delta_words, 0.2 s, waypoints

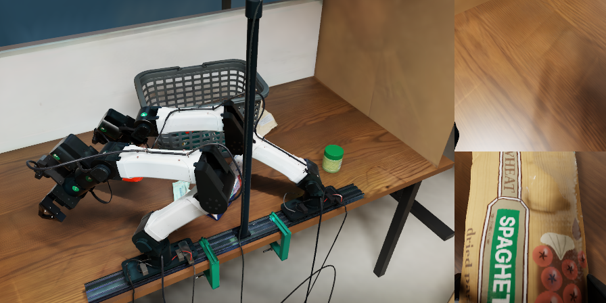R -361 802 960, -58 77 27, 41 0 91, 74. L -441 732 741, -74 65 18, 24 0 97, 109. Camera 949, 0 61 79, 100 0 0

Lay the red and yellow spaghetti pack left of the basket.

R right 12 down 26 away 38 tipaway 2 cw 18 tipleft 2 close 40 L right 0 open 1
